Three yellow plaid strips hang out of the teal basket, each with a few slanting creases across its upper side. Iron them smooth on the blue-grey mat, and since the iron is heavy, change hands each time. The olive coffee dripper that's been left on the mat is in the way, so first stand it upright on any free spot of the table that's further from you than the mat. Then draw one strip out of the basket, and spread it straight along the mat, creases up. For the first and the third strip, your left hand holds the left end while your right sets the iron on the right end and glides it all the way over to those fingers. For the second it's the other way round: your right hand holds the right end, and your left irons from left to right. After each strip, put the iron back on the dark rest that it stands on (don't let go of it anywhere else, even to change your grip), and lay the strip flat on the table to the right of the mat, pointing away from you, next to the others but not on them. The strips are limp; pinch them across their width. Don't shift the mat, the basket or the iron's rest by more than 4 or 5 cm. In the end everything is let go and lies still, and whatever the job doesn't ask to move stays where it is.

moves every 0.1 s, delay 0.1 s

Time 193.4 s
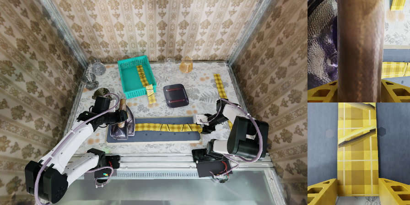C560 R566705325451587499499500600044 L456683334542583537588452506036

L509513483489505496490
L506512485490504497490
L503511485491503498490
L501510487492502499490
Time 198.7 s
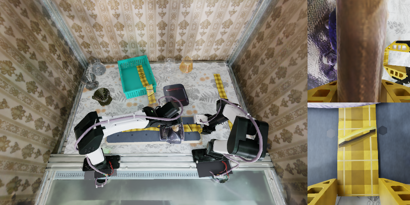C560 R566705325451587499501502600044 L533684328554581524582443506036

R499500502 L536486509506494499490
L530486508507494499490
R499499502 L530485508507494498490
R498499501 L529484508508495497490
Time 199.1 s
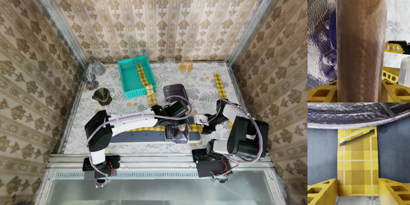C560 R567706325452588499499501600044 L538684328551583524584446508036

R497499501 L528484509508495496490
R497498501 L526486509508496495490
R497498501 L524487509508496495490
R497498501 L522490509508496495490
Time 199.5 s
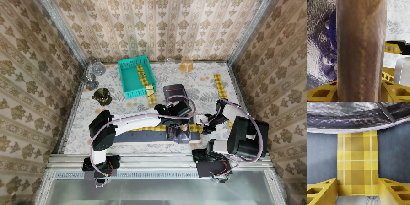C560 R567706325453588499499500600044 L540683328549584524585448508036

R497498501 L521493509508496496490
R497498501 L521494509508495496490
R497498500 L521497509508495496490
R497498501 L520499508508496497490
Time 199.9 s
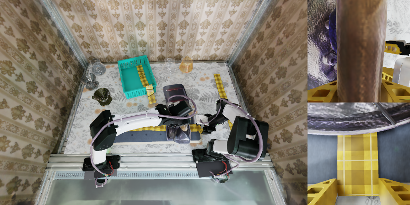C560 R567706325453588499499500600044 L541683328549584524585448508036

R497498500 L519500508507496498490
R497498500 L519501508507496498490
R497498500 L518501508507496498490
R497498500 L517501508507496498490
